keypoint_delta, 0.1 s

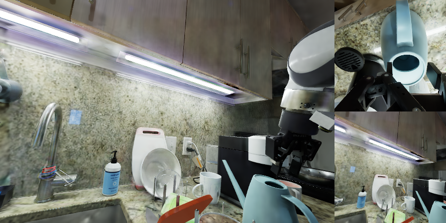R 333 78 390, -2 95 32, -99 2 -13, 54. Camera 292, -1 -14 99, 100 -9 0

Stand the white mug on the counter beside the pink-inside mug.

R464469557508503478524505500
